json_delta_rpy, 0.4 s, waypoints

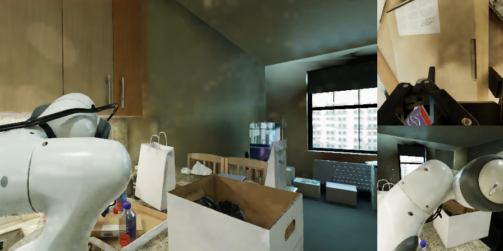R 374 547 54, 44 -48 -76, -55 53 -65, 66. Camera -101 -350 510, 81 59 0, 59 -81 -1

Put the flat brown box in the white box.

{"arm": {"position": {"x": 8.6, "y": 2.0, "z": -14.8}, "rotation": {"roll": 2.0, "pitch": -0.5, "yaw": 0.5}}}
